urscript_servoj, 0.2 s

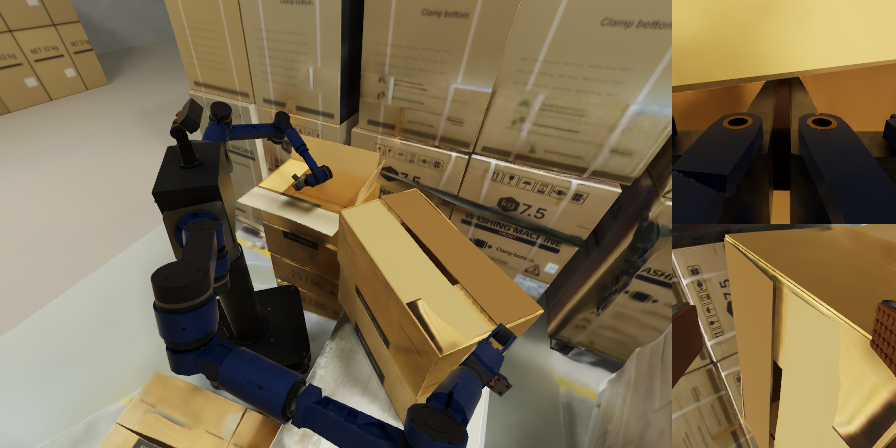R joints -7 -11 -46 160 80 26, 548 -750 584, 70 42 -58, -57 -17 -80, 74. L joints 15 64 -81 107 -120 -13, 316 447 216, -15 81 -56, 85 40 35, 0. Camera 195 -957 1150, 18 73 -66, 97 -24 0
servoj([-0.1189, -0.1840, -0.7954, 2.7952, 1.3890, 0.4566]) # right
rq_move(5) # right
servoj([0.2702, 1.1198, -1.4134, 1.8685, -2.0890, -0.2349]) # left
rq_move(255) # left

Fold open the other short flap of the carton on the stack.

servoj([-0.1207, -0.1767, -0.7997, 2.7970, 1.3853, 0.4556]) # right
rq_move(1) # right
servoj([0.2444, 1.0536, -1.4900, 1.8107, -2.1550, -0.2721]) # left
